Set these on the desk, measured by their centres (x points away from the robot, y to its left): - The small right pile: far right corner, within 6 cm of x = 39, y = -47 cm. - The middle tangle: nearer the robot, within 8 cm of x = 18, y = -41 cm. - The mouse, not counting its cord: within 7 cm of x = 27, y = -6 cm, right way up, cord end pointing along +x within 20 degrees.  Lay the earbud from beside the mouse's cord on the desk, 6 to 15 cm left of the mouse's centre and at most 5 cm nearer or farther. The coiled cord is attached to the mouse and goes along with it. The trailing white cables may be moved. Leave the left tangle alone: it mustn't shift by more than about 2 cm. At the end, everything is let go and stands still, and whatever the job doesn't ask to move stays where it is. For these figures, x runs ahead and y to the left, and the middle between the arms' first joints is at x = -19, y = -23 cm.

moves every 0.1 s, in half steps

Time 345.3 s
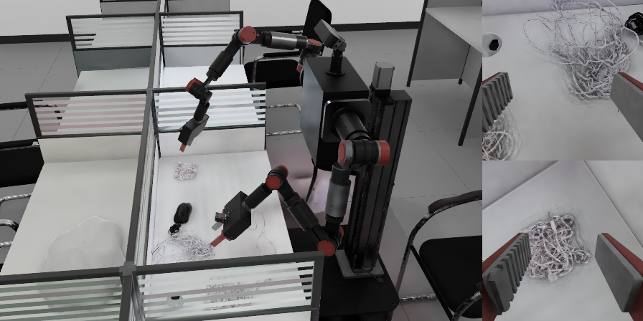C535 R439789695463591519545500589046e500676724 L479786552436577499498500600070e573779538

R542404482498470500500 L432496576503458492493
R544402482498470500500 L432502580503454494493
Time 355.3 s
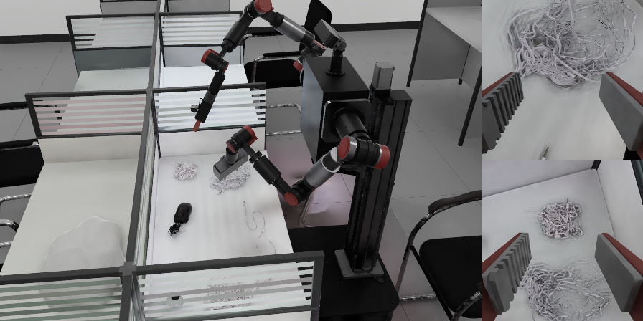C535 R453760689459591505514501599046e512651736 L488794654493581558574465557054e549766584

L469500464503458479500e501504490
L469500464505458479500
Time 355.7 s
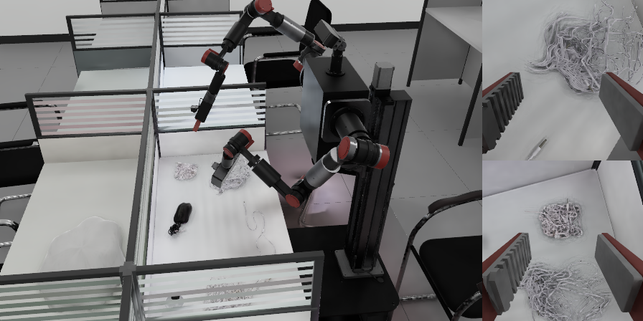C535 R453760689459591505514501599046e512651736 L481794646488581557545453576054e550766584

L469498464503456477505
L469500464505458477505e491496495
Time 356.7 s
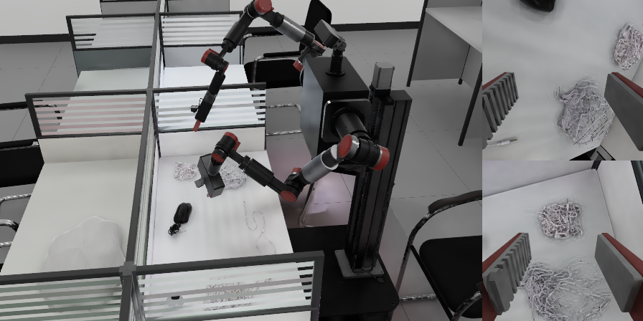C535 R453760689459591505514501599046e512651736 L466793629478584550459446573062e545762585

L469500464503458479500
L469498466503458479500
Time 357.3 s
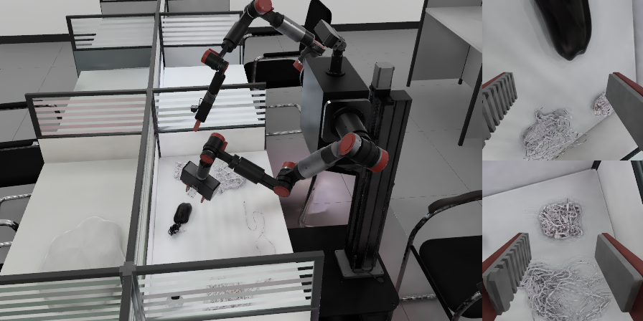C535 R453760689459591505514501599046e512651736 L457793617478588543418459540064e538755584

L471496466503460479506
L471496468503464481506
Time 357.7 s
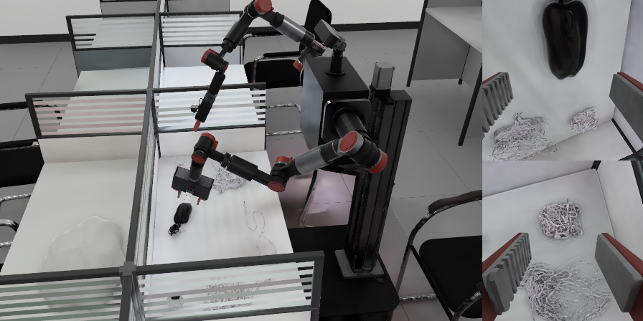C535 R453760689459591505514501599046e512651736 L451793610479590539406471516070e533750583

L493498491501490496500e492496485
L497498496e496502486
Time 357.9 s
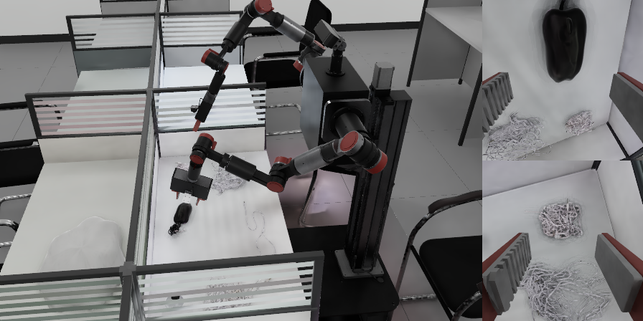C535 R453760689459591505514501599046e512651736 L450793609479590538404473511070e532749582

hold
hold
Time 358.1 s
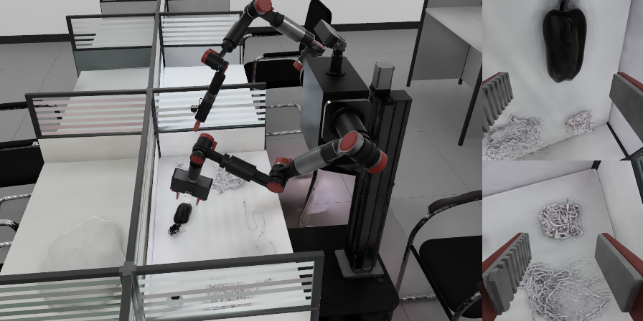C535 R453760689459591505514501599046e512651736 L450793609479590538404473511070e532749581

hold
L491526509
L482550517
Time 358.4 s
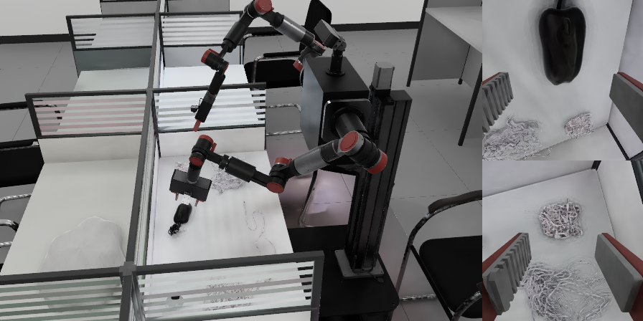C535 R453760689459591505514501599046e512651736 L448797610479590538404473511070e532749581

L479562521498502500500
L477568523
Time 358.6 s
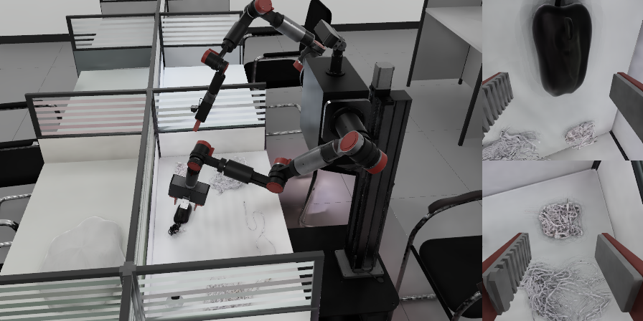C535 R453760689459591505514501599046e512651736 L446804613479590538404473512070e531749580

L483558521
L488546518
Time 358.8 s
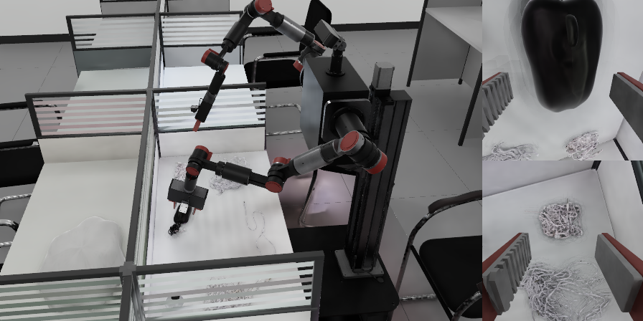C535 R453760689459591505514501599046e512651736 L445810615480590538404473512070e530748580

L492532513
L493520509
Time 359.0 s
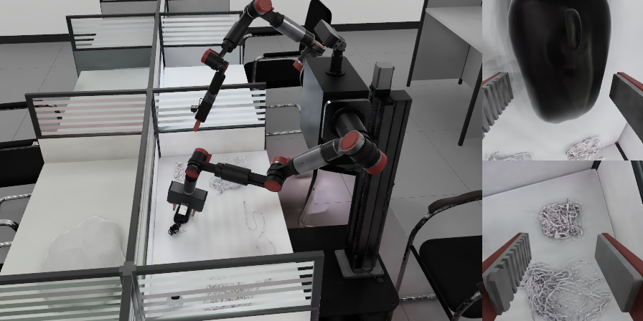C535 R453760689459591505514501599046e512651736 L444813616480590538404473512070e530747580

L499512504
hold
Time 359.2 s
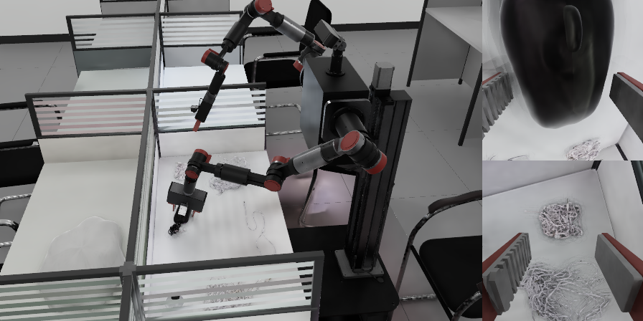C535 R453760689459591505514501599046e512651736 L444814617480590538404473512070e529746580

hold
hold
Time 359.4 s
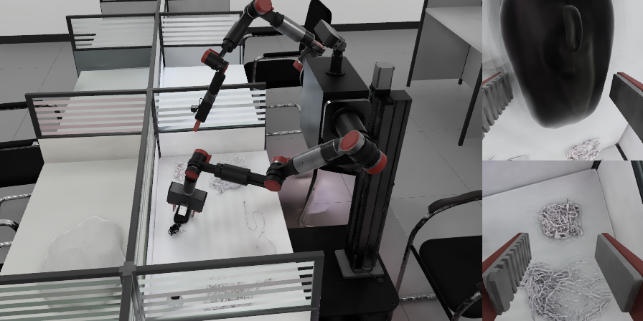C535 R453760689459591505514501599046e512651736 L444814617480590538404473512070e529746580

L500500500500500500460
L500500500500500500460
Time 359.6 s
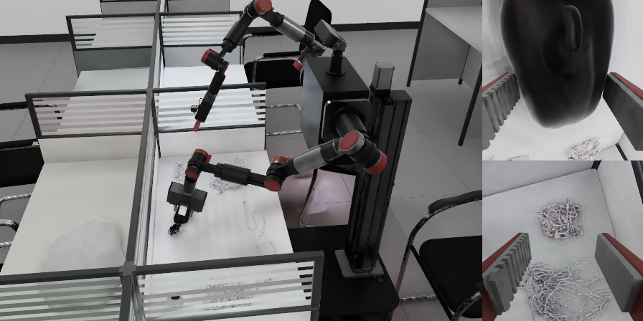C535 R453760689459591505514501599046e512651736 L444814617480590538404473512060e529746580

L500500500500500500460
L500500500500500500460
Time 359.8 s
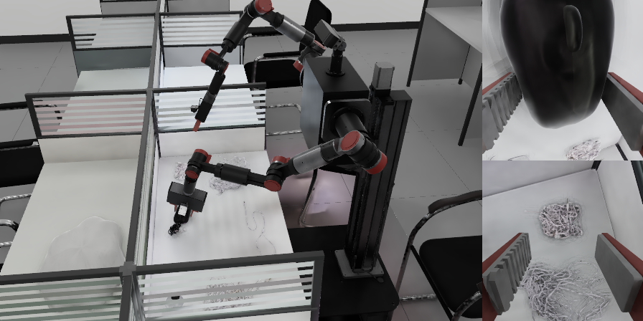C535 R453760689459591505514501599046e512651736 L444814617480590538404473512056e529746580

L500500500500500500460
L500500500500500500460
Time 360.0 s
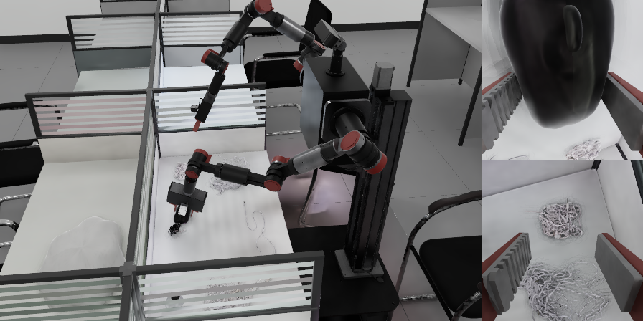C535 R453760689459591505514501599046e512651736 L444814617480590538404473512056e529746580

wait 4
L498482500
L500464500
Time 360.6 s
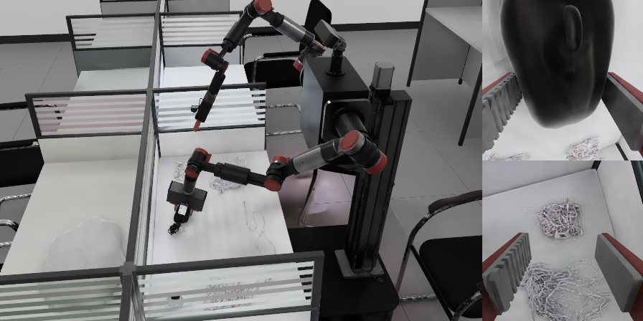C535 R453760689459591505514501599046e512651736 L444812616480590537404473512056e529746580

L512460496500512500490
L522462495500526500490
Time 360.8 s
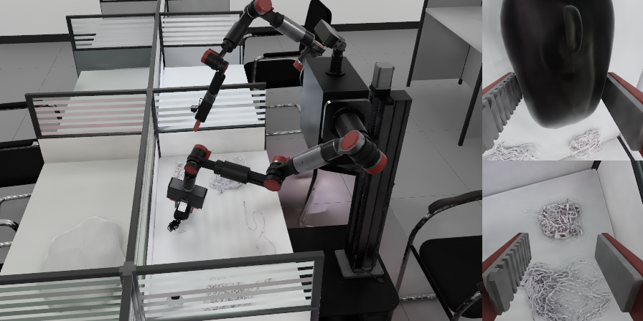C535 R453760689459591505514501599046e512651736 L446808616482590539405473519056e529746579

L531478492500538500490
L539494487500546500490
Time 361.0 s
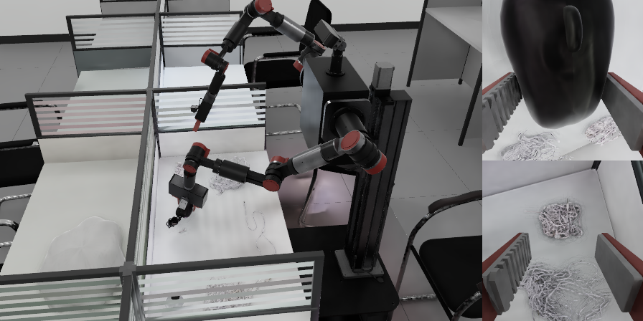C535 R453760689459591505514501599046e512651736 L449806615488590541410473534056e528745578

L543500486502548500490
L541500486502548500490
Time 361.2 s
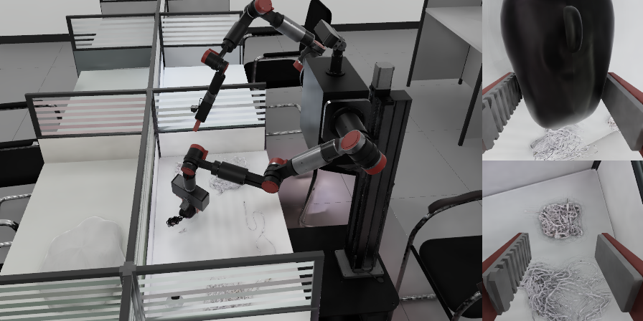C535 R453760689459591505514501599046e512651736 L454806614496590544418472550056e527745575

L541500486500548500490
L541500486500548500490
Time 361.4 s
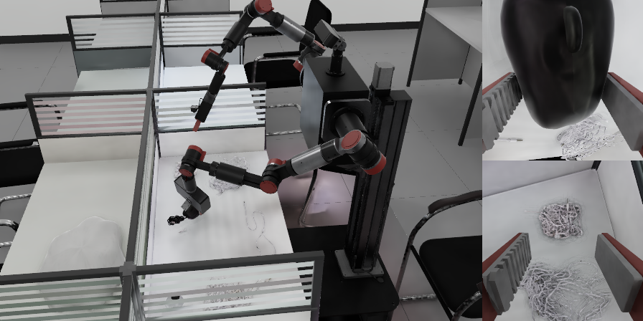C535 R453760689459591505514501599046e512651736 L457806613502590544426472561056e526744573

L543502486500548500490
L541500486500548500490
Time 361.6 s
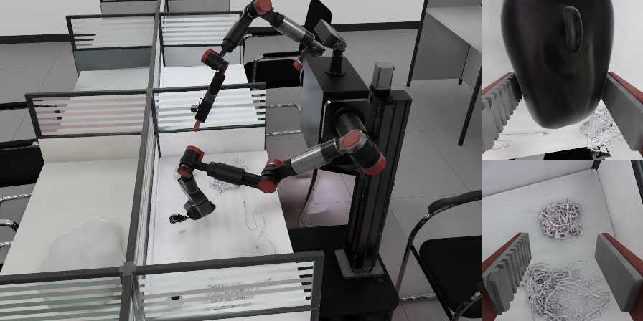C535 R453760689459591505514501599046e512651736 L463806611512590542443472577056e524741571

L541500486500548498490
L540500484500548500490
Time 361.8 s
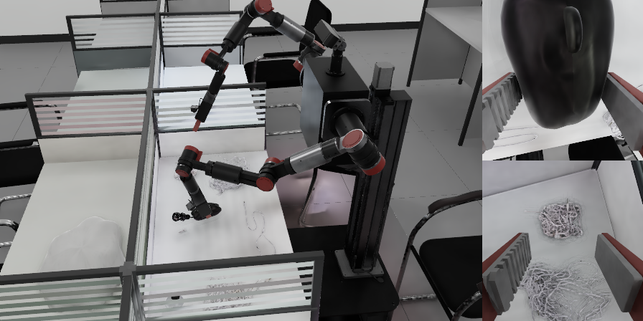C535 R453760689459591505514501599046e512651736 L467806610518590540454472584056e523739571

L540500484500546500490
L543502486498548500490
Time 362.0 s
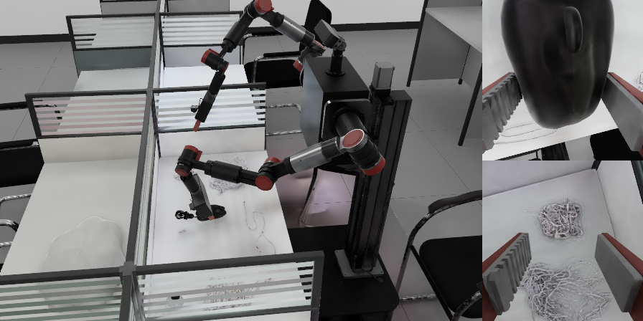C535 R453760689459591505514501599046e512651736 L472807607526590534475472593056e522738570

L541502488500548500490
L539504489500548500490
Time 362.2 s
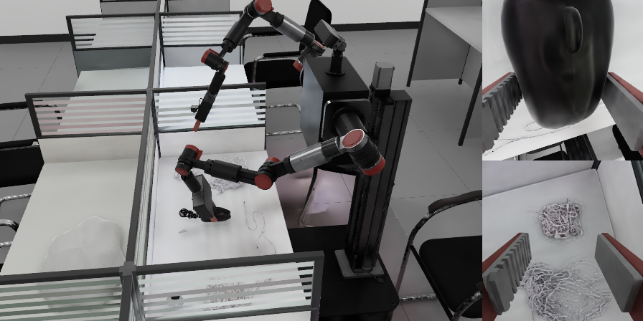C535 R453760689459591505514501599046e512651736 L475807606531590531488472595056e522737570

L527518490500532500490
L516532496500514500490
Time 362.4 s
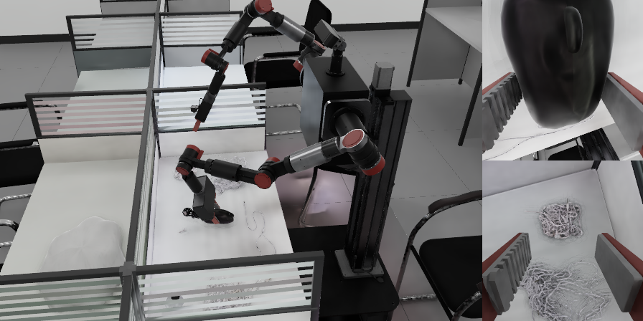C535 R453760689459591505514501599046e512651736 L479809605535590526502472596056e521737571

L506530497
L502524500
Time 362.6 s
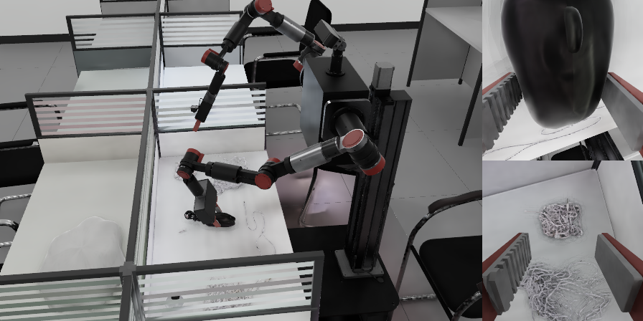C535 R453760689459591505514501599046e512651736 L480813604535590525503472596056e522737571

L500512500
hold
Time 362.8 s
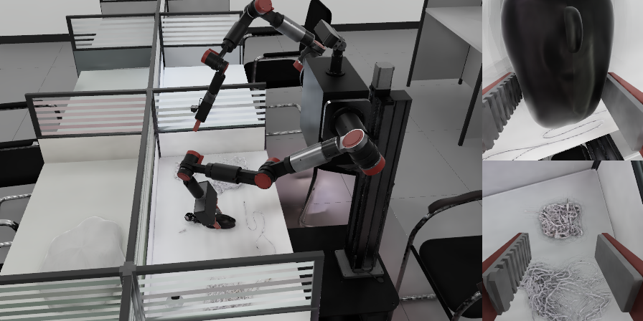C535 R453760689459591505514501599046e512651736 L480814604536590525503472596056e521737571

hold
hold
hold
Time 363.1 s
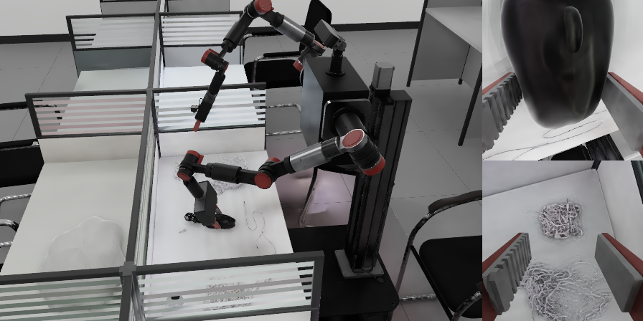C535 R453760689459591505514501599046e512651736 L480814604536590525503472596056e521737571

L500500500500500500514
L500500500500500500514
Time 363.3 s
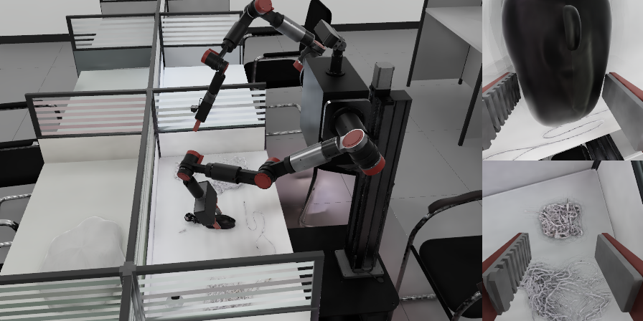C535 R453760689459591505514501599046e512651736 L480814604536590525503472596064e521737571

L500500500500500500511
hold
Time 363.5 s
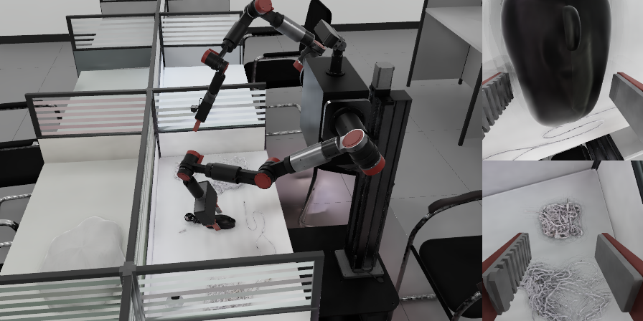C535 R453760689459591505514501599046e512651736 L480814604536590525503472596069e521737571

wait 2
L493480495
L486460490
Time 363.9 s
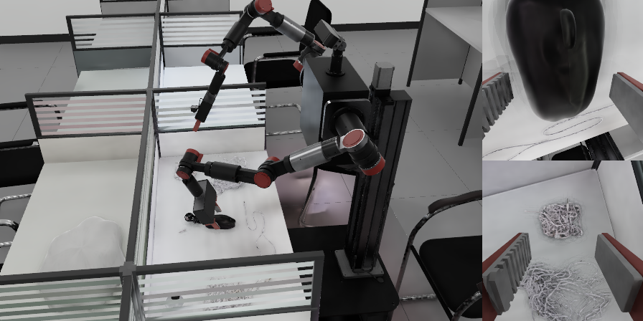C535 R453760689459591505514501599046e512651736 L479811603535590525503472596069e520734571

L470444484498498500500
L459436481498496502500e466392501
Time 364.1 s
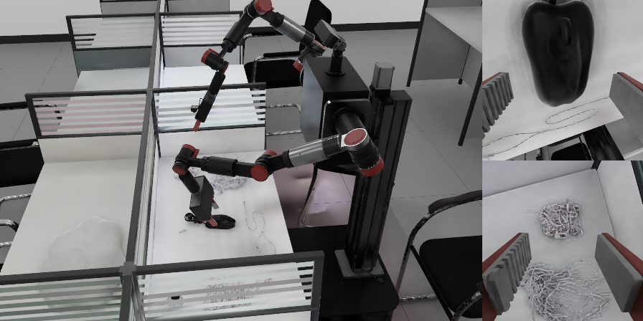C535 R453760689459591505514501599046e512651736 L476805601535590524502473596069e518729571

L458452488490482514494
L467480494481468521494e535606487
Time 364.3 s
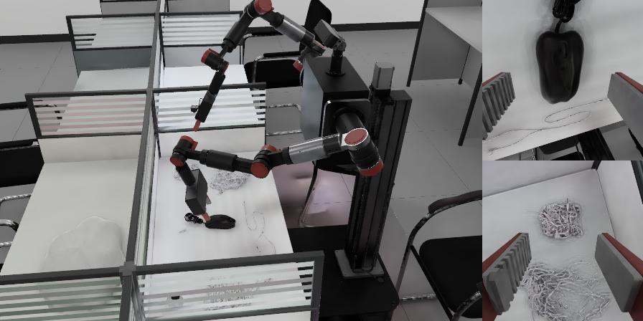C535 R453760689459591505514501599046e512651736 L470800601529593523499476597067e518727572

L475500495479462523491e536598483
L477506493479466521493
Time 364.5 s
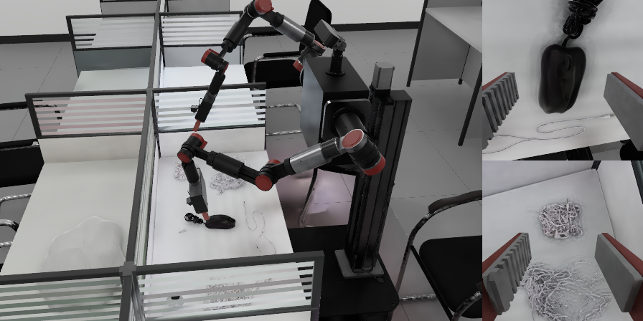C535 R453760689459591505514501599046e512651736 L468800600518596519486483598061e522738570

L471504494479464521490
L469502496479464521492
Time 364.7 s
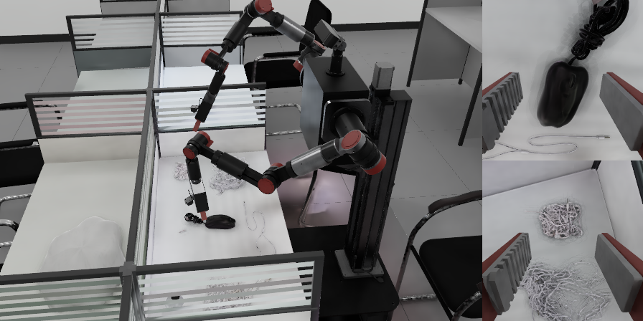C535 R453760689459591505514501599046e512651736 L464800599506599511470492595054e525743572

L467502496479466521490
L467502496479466523492
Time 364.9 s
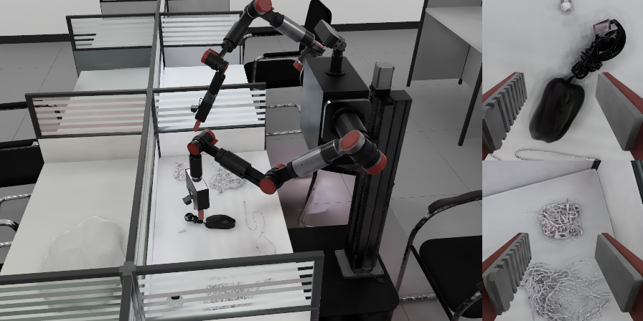C535 R453760689459591505514501599046e512651736 L461800598499600505461495592049e526745574

L469502496479464523490
L469502494479464521493
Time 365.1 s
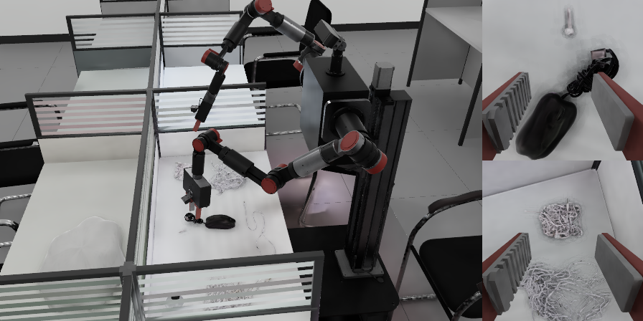C535 R453760689459591505514501599046e512651736 L457800598488599493445499584042e528746577

L469500496480468519491
L471498496482470519493
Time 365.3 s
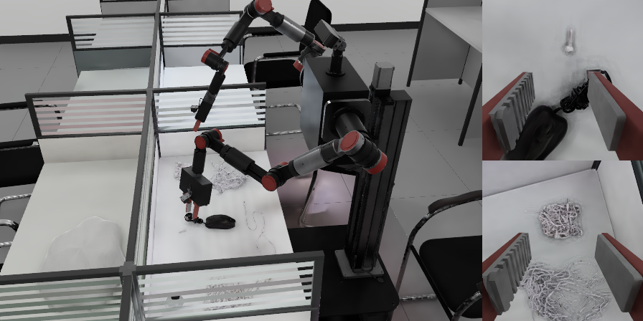C535 R453760689459591505514501599046e512651736 L454801597483597484435501576037e528746580

L479500497488478516494
L486500498491486511500
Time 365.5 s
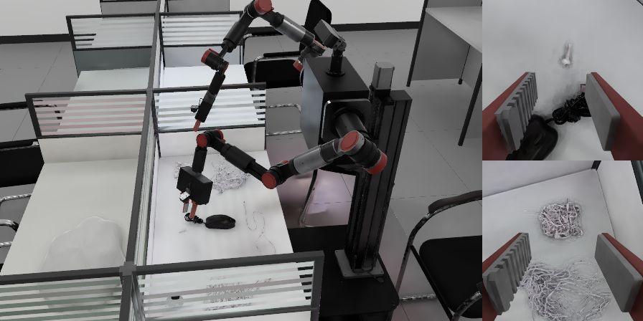C535 R453760689459591505514501599046e512651736 L451800597479595479430500571033e528745581

L492500499495492505500
hold
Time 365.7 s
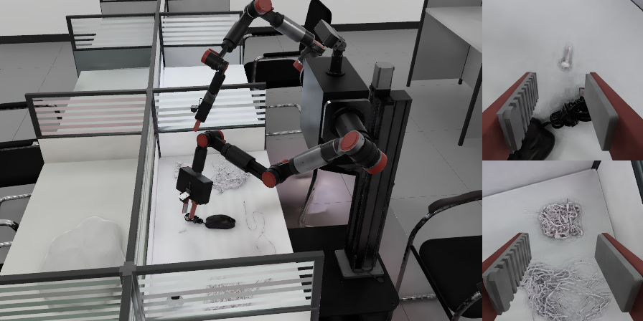C535 R453760689459591505514501599046e512651736 L451801597478595477428501570033e528744582

hold
hold
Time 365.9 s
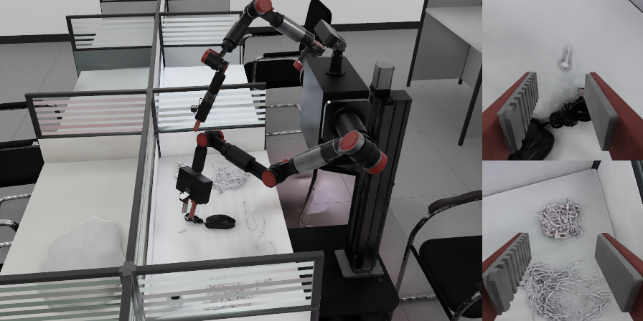C535 R453760689459591505514501599046e512651736 L451801597478595477428501569033e528744582

hold
L495520497
L489542493
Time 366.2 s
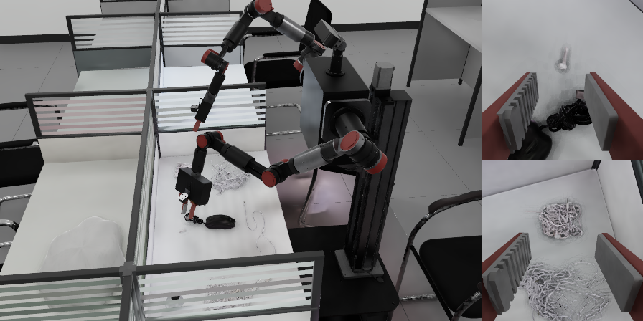C535 R453760689459591505514501599046e512651736 L450803597478595477428500570033e528744582

L487556492
L484562490
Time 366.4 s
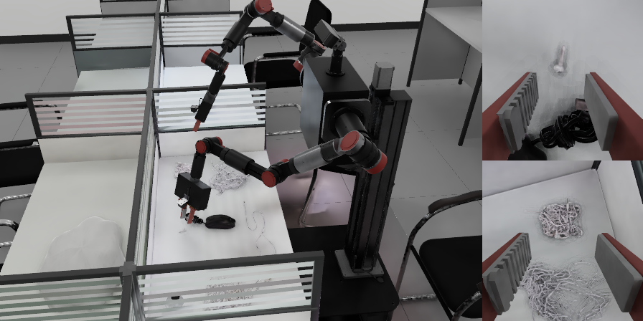C535 R453760689459591505514501599046e512651736 L449808597478595477429500570033e528744582

L486548490
L491532491
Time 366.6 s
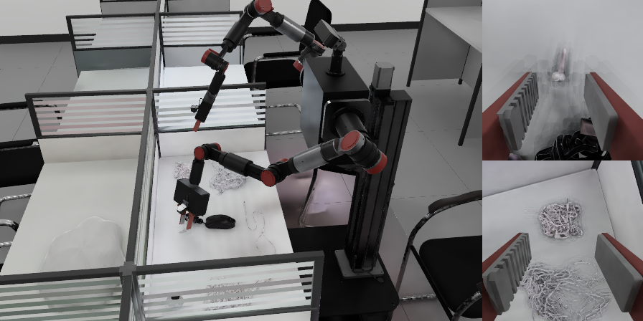C535 R453760689459591505514501599046e512651736 L448814596478595477429501570033e528743582

L493520493
L495514497
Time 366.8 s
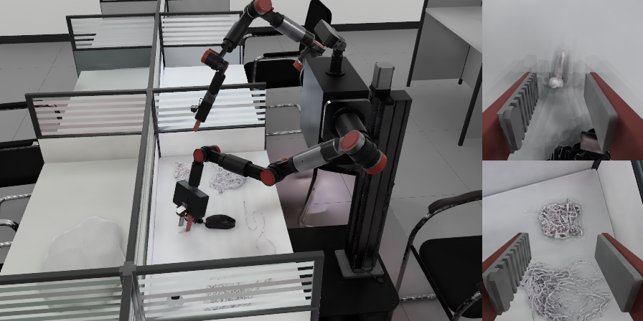C535 R453760689459591505514501599046e512651736 L447816595478595477429500570033e527743582

L498506498
hold
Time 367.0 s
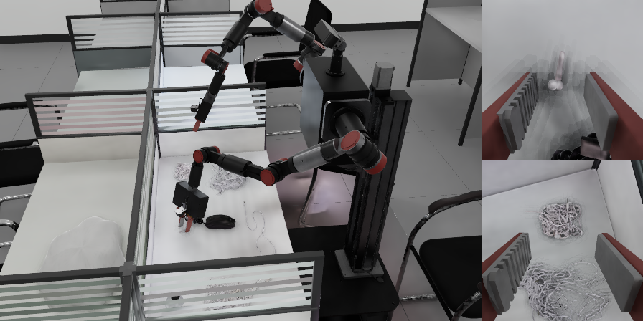C535 R453760689459591505514501599046e512651736 L447817595478595477429500570033e527742582

hold
hold
L500504500
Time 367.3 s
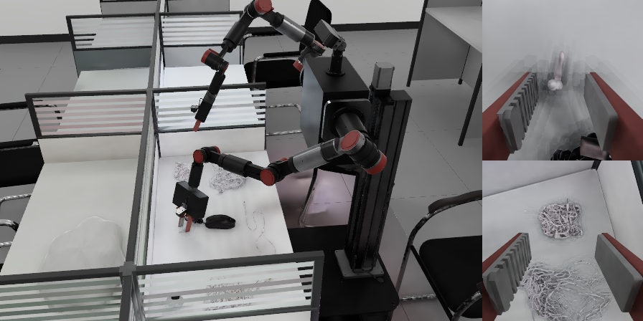C535 R453760689459591505514501599046e512651736 L447817595478595477429500570033e527742582

L500506500
L500506500
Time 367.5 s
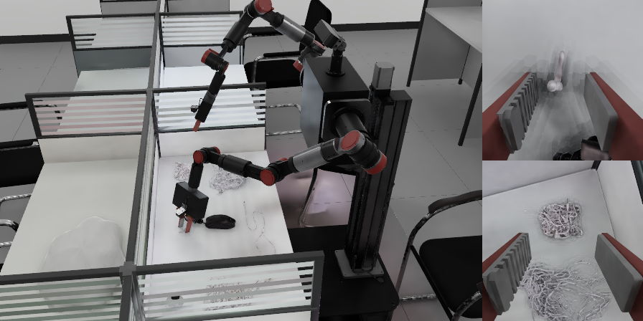C535 R453760689459591505514501599046e512651736 L447817595478595477429500570033e527742582

L500506500
L500508500
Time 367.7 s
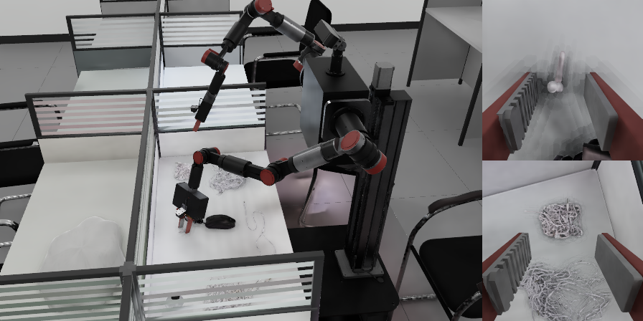C535 R453760689459591505514501599046e512651736 L446818595478595477428500570033e527742582

L500500500
L500500500
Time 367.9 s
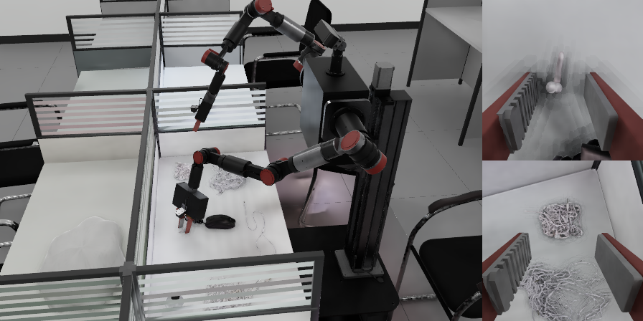C535 R453760689459591505514501599046e512651736 L446818595478595477429500570033e527742582

hold
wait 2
L500498500
